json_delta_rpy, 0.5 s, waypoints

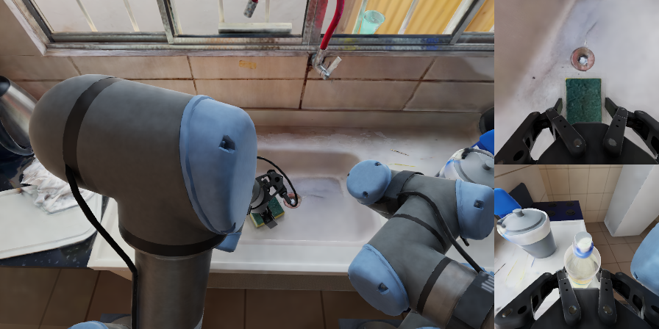R 250 -417 242, -7 -76 -65, -100 9 0, 54. L 392 -41 19, 16 -30 -94, -89 -46 0, 87. Camera 44 16 846, 53 1 -85, 2 -100 0

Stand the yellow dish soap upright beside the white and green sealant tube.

{"right": {"position": {"x": 16.4, "y": 18.5, "z": 43.5}, "rotation": {"roll": -0.1, "pitch": 0.1, "yaw": 4.2}, "grip": 0.15}, "left": {"position": {"x": -1.1, "y": 5.0, "z": 121.2}, "grip": 1.00}}
